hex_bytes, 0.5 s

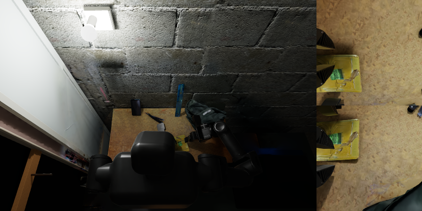R 205 1273 411, -35 94 5, 92 33 21, 29. L 93 1277 385, 33 92 21, 92 -37 16, 28. Camera 1317, -1 88 48, 100 1 0

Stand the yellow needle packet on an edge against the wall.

7CC80588E86F6C3804B407AF82888B7F3694795B51
